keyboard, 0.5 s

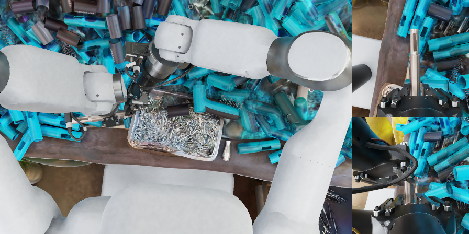R -132 1153 200, -45 79 -42, -13 41 90, 21. L -161 1159 193, 0 100 0, -13 0 99, 21. Camera 1260, 0 99 16, 100 0 0

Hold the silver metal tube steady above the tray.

R> z15 L> s1 x21
